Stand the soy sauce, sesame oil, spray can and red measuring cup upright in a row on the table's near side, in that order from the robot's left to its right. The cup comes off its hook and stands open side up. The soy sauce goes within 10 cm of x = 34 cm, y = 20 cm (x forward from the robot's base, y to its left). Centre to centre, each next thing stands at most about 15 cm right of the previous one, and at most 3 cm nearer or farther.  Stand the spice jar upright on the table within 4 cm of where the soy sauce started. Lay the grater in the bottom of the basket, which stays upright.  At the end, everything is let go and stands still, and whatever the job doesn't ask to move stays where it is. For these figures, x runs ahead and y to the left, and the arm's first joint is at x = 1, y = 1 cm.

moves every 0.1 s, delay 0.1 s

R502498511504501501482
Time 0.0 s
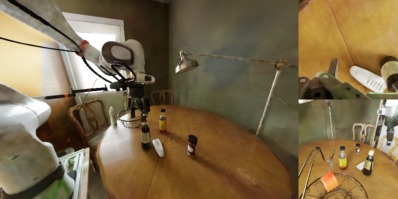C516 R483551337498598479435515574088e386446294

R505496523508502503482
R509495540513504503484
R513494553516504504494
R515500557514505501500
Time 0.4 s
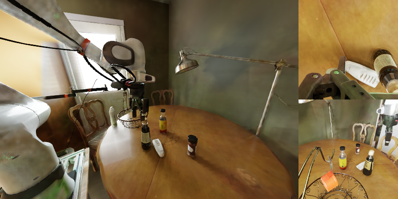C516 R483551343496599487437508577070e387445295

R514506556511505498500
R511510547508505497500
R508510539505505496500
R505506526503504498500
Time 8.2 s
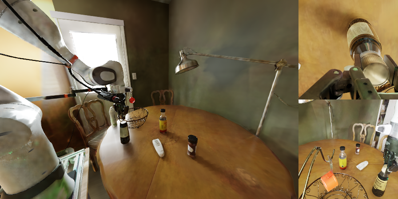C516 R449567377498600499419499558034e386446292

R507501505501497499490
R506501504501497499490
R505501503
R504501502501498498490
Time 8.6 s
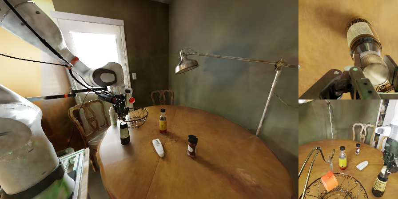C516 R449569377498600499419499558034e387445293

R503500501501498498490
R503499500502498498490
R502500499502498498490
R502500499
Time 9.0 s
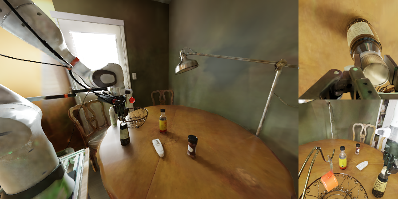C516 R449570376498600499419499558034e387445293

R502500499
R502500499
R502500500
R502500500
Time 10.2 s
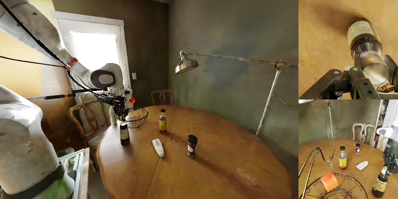C516 R449570376500600501417500557034e386446293

R501500500499500500526
R500500500499500501518
R499500500499500501509
hold
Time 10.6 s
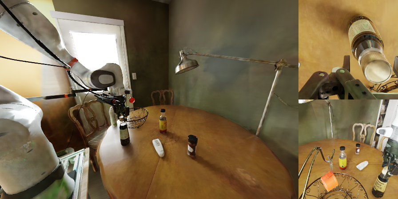C516 R450569376500600501418500557060e386446293

hold
hold
hold
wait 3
R499487499
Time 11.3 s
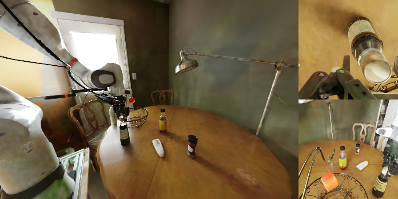C516 R450569376500600501418500557060e386446293

R499474499
R512460504500501499514
R524450509501503499514
R544456516501505499511
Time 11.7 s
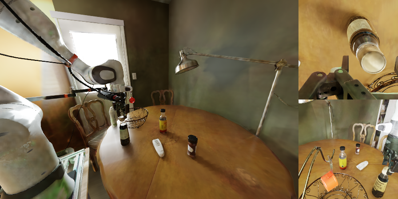C516 R451563377499600499418499557067e385446292

R559467520500507499500
R569483525499508500500
R573495529498508501500
R575505531498508501500
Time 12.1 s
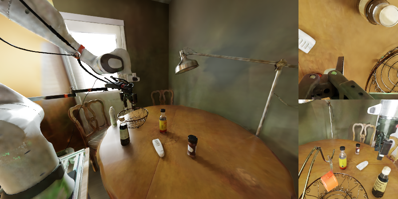C516 R466551383501600502421500561074e390445297

R576509533498509501500
R576511534498509501500
R577511534498509501500
R577511534498509500500
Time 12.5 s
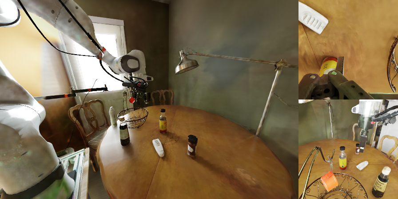C516 R487552391500600502426499567074e406445310

R578510532498510500500
R574510529498509500500
R570509526498509500500
R558508521499507500500
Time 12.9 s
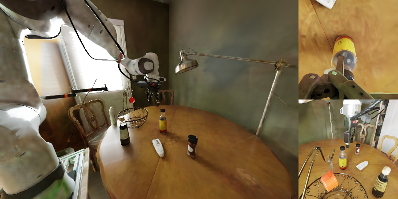C516 R507555400500600501431499572074e422451322

R547506517499506500500
R530504511499505500500
R517501507499504499500
R509499504499503499500
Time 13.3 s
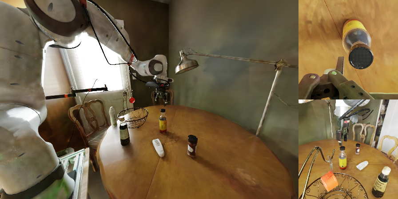C516 R520557404499600501434498575074e432456328

R504498502
R503498501
R502499500
hold
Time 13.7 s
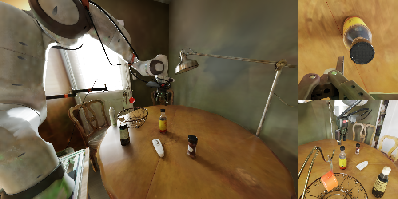C516 R521557405499600501435498576074e433457329

hold
hold
hold
hold
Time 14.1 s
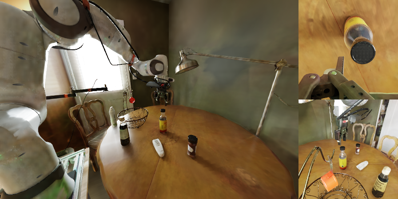C516 R522557405500600500436499577074e433457329

hold
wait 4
R501512499
R503521497
R503524497
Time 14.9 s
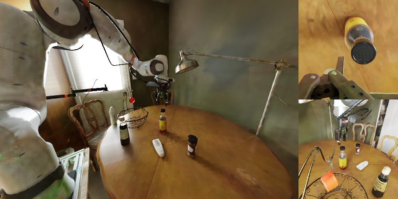C516 R522557405500600500436500577074e433458330

R504526498
R503524498
R502521498
R501518498
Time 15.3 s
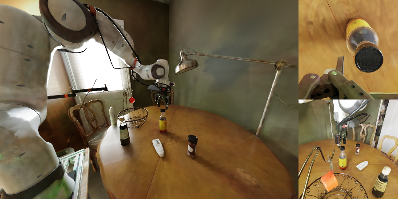C516 R523565404498600499436500577074e436460331

R500513498
R500511498
R499510498
R499511498
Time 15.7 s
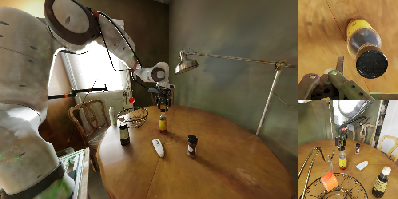C516 R523568404498600499436500577074e437461332

R499512498
R499511498
R499508498
R499505498
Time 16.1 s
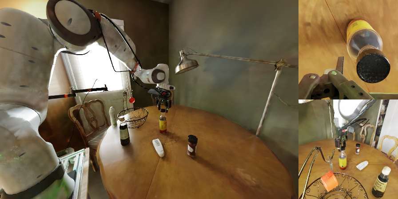C516 R523571404498600499436500577074e437461333

R499503498
R499502498
R499502497
R498500497
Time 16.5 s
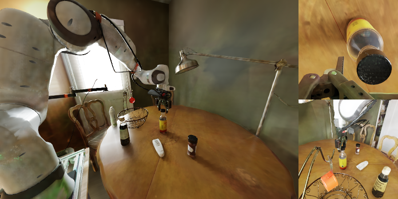C516 R523572404499600500436500577074e438461333

R498498497
R499497497
R499496497
R499497498
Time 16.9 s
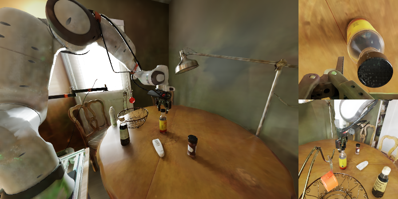C516 R523572404500600500436500577074e437461332

hold
hold
R499501502
R500501502
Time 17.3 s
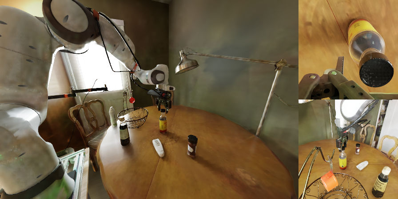C516 R523571403500600500435500576074e437460332

R500501502
R500501502
R500501502
R500501502
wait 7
R502502503
R504502505
R504501505500500500460
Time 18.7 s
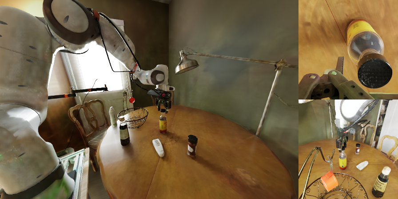C516 R523572403500600500435500576074e437461332

R505500504500500500460
R504499504500500500460
R504499503500500500460
R503499503500500500460
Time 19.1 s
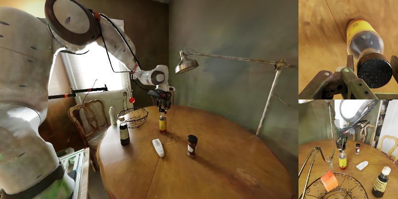C516 R523572404500600500435500576052e437461332

R503499503500500500460
R503499502500500500461
R502499502500500500461
R502499501500500500461
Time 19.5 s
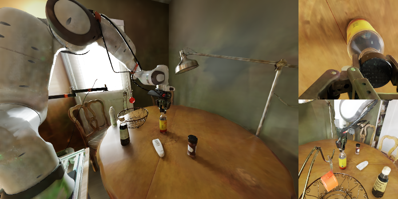C516 R523572404500600500435500576039e437461332

hold
hold
hold
hold
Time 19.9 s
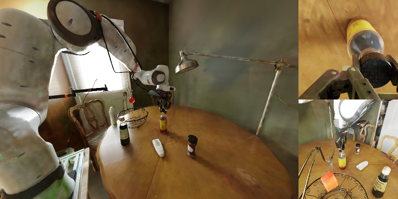C516 R524572405500600501435500576039e438461333

R498487498
R497475498
R486462490500494500490
R475451482500488500490
R460447470500482500490
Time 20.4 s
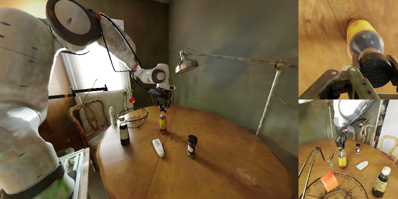C516 R523569404499600500433500575039e436460332

R447448459500477499490
R437458449501475499490
R432467443501474499490
R429479438501474499490
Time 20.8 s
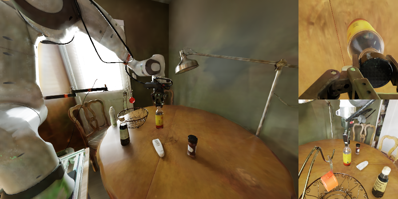C516 R515557398499600499420500560039e428453325

R428486436502474499490
R428491436502474499490
R430493437503474498490
R433496439504474498490
